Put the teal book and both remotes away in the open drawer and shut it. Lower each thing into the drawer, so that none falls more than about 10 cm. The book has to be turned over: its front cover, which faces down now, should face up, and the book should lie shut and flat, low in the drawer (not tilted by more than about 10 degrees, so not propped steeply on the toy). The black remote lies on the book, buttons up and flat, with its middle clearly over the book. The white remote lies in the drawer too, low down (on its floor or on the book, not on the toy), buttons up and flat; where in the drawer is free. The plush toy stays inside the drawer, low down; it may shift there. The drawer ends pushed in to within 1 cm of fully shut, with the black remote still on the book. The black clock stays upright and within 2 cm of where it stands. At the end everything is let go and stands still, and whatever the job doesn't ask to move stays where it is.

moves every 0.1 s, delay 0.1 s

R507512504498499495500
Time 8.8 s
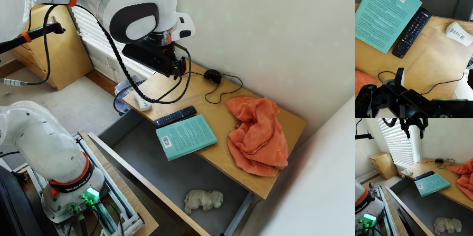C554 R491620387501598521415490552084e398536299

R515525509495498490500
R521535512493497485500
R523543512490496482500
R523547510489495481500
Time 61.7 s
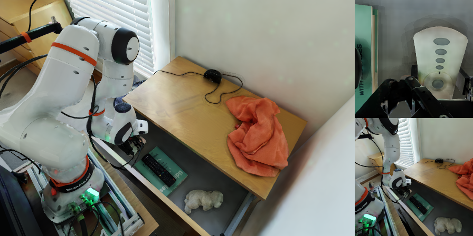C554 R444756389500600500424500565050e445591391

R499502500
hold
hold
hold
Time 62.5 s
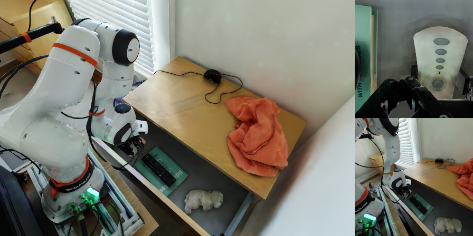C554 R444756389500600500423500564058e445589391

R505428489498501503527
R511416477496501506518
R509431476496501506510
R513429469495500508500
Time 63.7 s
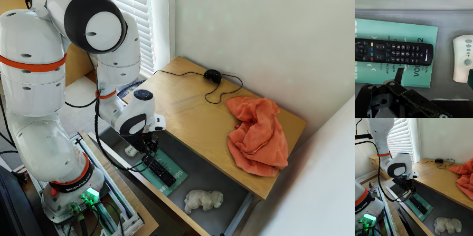C554 R464719366489599492425497566085e452549351

R522481458496498503500
R520483464497499502500e496485466
R520484461497499502500e496486466
R522484457497499502500
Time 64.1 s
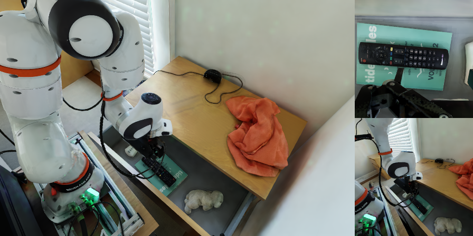C554 R470716358487599491424496565085e453546344

R524485452496500502500
R520486459496499501500
R519486458497499501500
R518486456497499501500
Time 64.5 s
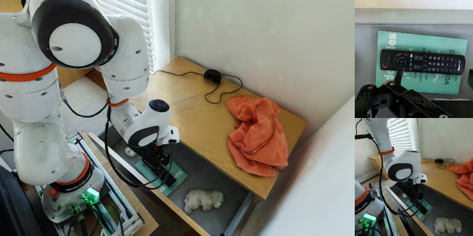C554 R476714347487599490424497565085e453544338

R519486450497499501500
R516487456497499501500
R514487454
R513487453
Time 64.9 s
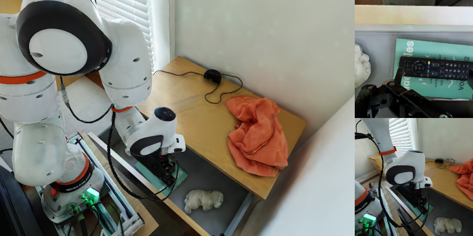C554 R481712336487599489424497565085e454543333

R513487448498499500500
R510488455
R508488453
R507489453
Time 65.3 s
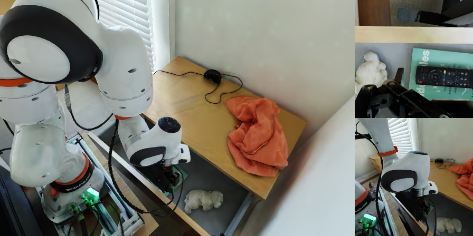C554 R485711324488599488424498565085e454543328

R508489448499499500500
R506489455
R505491454500499499500
R504493453
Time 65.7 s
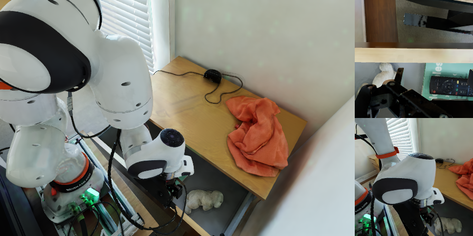C554 R487710312488599488424499565085e454542322

R505494448
R504495456501499498500
R504504461
R503511468
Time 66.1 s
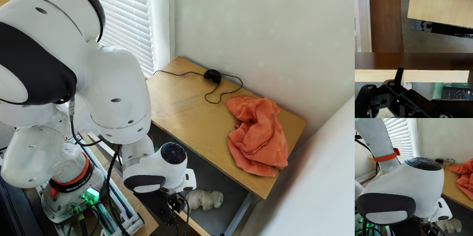C554 R489709300490599489424499565085e454543317

R503517472
R502519474
R502516479
R501516485
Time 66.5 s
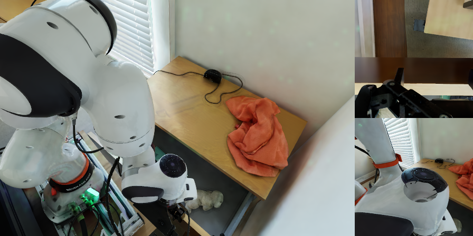C554 R490713295490599490424499565085e458545315

R501514489
R501513492
R500513493
R500512493
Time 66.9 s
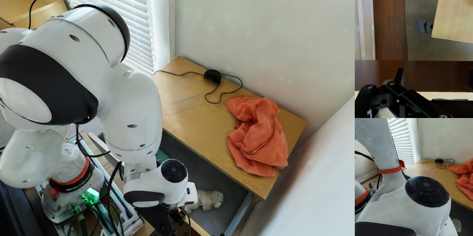C554 R490716294490599490424499565085e463549314

R500512494
R501512494
R501509495
R500506495
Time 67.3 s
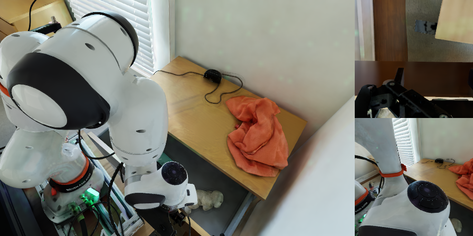C554 R490719293490599490423499564085e466551314

R500503496
R500501496
R500500496
R500500496
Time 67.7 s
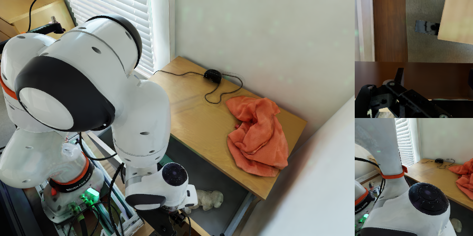C554 R490720293490599490423499564085e467552314

R499500496
R499500496
R499501497
hold
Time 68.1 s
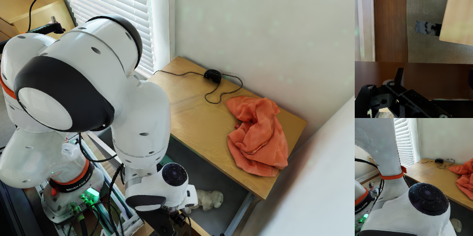C554 R490720293490599489423499564085e467552313

hold
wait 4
R502500503501500499500
R504500506
R506500509502500498500
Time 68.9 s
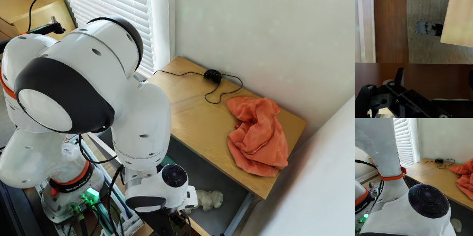C554 R491720292491599489423500564085e467552313

R508500512503500498500
R511500516503500498500
R513500518504500497500
R518500523504501497500
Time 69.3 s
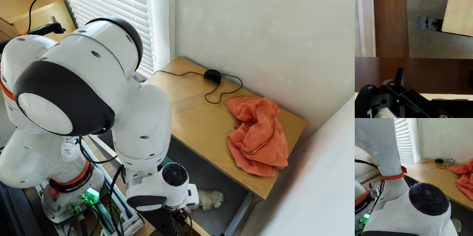C554 R493720295493599492423500564085e467552312

R522500529505500496500
R530500538507500494500
R536500545508500493500
R532500540507500494500
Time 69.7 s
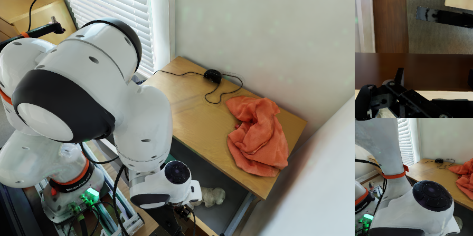C554 R498721302496600497423499564085e467553310

R533500541507500493500
R534500542507500493500
R528500535506501494500
R531500538507501494500
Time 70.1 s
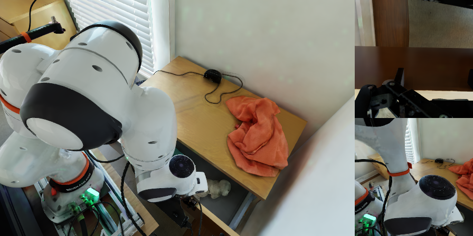C554 R506721311502600503423500564085e469554308

R533500541507500494500
R529500535507500495500
R532500538507500494500
R534500541508501494500
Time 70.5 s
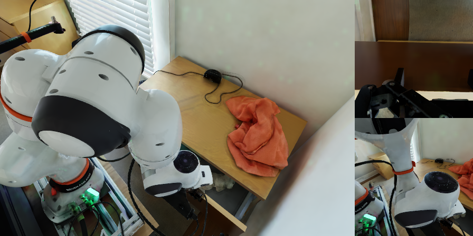C554 R513721320506599508423500564085e471556307

R530500536507501494500
R532500539507500494500
R533500540507500494500
R530500536506500494500
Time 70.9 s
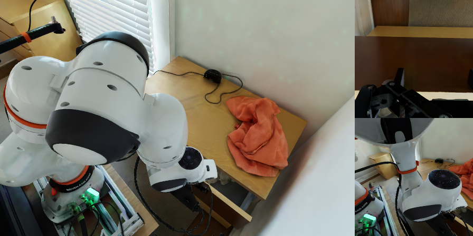C554 R520721328511598514423500564085e473559306

R529500535506500495500
R527500532506501495500
R524500528505501496500
R521500525505501496500
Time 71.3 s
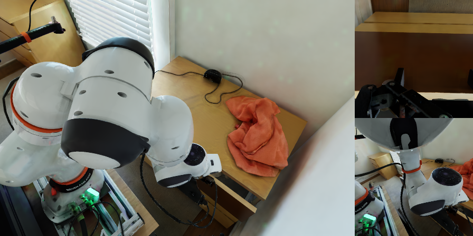C554 R526721335515597519423500564085e475562305

R518500522504500497500
R516500519503500497500
R514499517503500498500
R513499517503501498500
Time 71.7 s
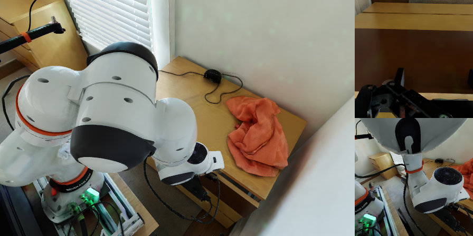C554 R530721339518596521423500564085e477564305

R512499517503501498500
R513499517503500498500
R511499515
R509499513
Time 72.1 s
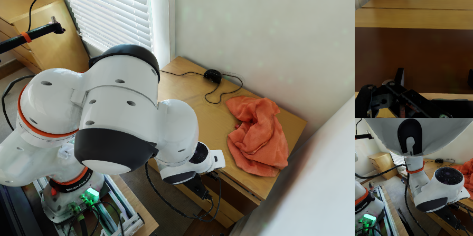C554 R532721341519596523423500564085e477565305

R507499511
R506499510
R505499508
R503499507
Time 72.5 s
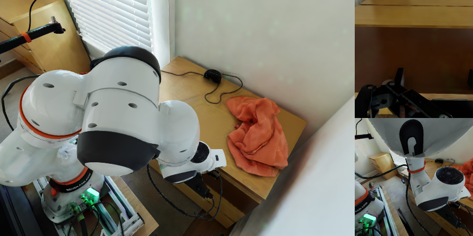C554 R533721343519595524424499565085e478566305

R502499504
R500499502
R500499502
R500499502
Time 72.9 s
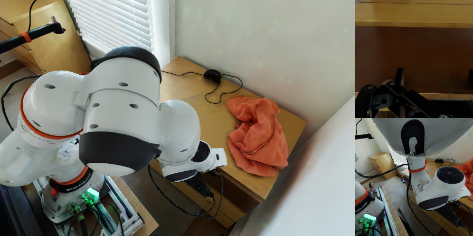C554 R533721343519595524423499564085e478566305

R500499502
R500499502
R500499502
R500499502
R500499502
R500499502
R500499502
R491495492496500503500
R484492484493500505500
R479490477491500507500
R478489477491500507500
R475488473490500508500
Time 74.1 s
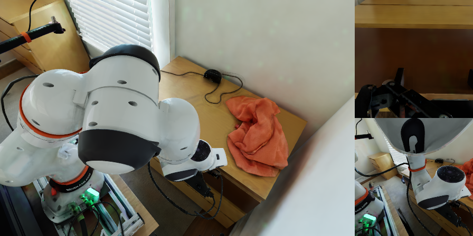C554 R533721342518596522424499565085e477564306

R474488471489500508500
R473489471489500508500
R474490473490500507500
R475490476491500507500
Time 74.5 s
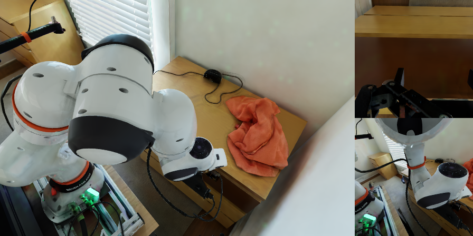C554 R530719339515597518423500564085e475561307

R476490477492501507500
R477491477492501507500
R478491477492501506500
R479491478492501506500
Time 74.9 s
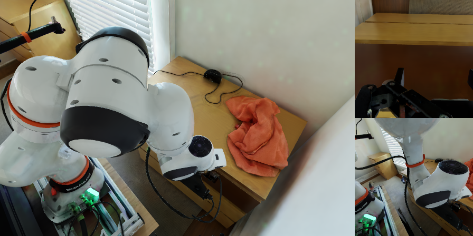C554 R528718336511598514423500564085e473559309

R481492481493501505500
R482492484494501505500
R483493485494501505500
R484493485495502505500
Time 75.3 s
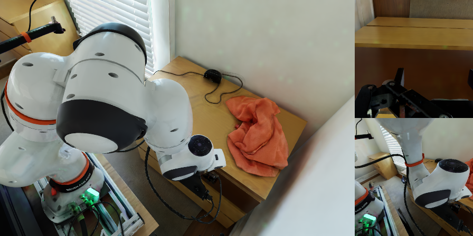C554 R527718335510599513423500563085e472558310

R484493485495502504500
R485493486495502504500
R487493488496501503500
R492494493497501502500
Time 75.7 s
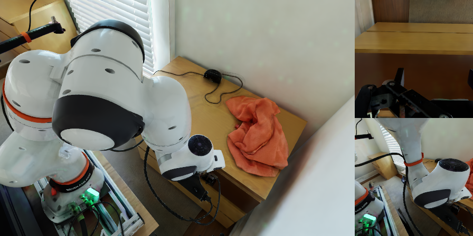C554 R524717332508599510423499564085e471556311

R496496496
R498499498
hold
R501503500
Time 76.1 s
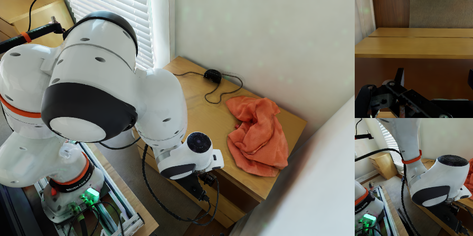C554 R522715331507599508424500565085e469554312

R502503501
R502503501
R502503501
R502503501
R502503501
R502503501
R502503501
R502503501
R502502501
R502501501
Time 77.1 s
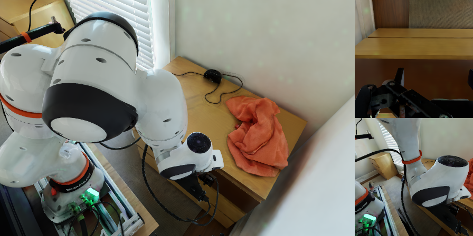C554 R522716331506599508424500565085e469554312

hold
hold
hold
hold
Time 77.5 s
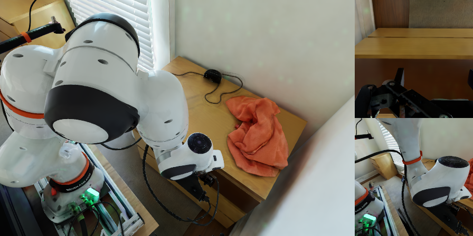C554 R523716331506599508424500565085e470555312

hold
hold
hold
hold
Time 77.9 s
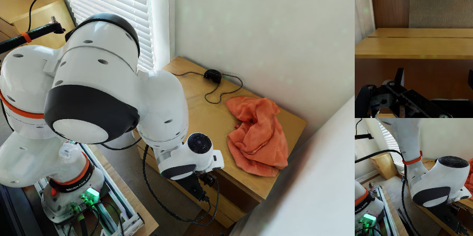C554 R523716331506599508424500565085e470555312

done
